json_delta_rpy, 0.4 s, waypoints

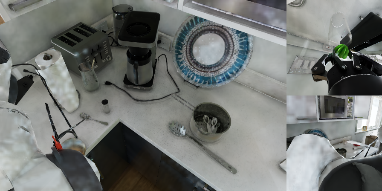R 440 624 237, 1 62 -78, -100 1 0, 56. Camera 119 -63 823, 62 12 -78, 18 -98 0

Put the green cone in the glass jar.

{"arm": {"position": {"x": 3.9, "y": 3.8, "z": -38.9}, "rotation": {"roll": -7.7, "pitch": 0.1, "yaw": -0.1}, "grip": 0.18}}
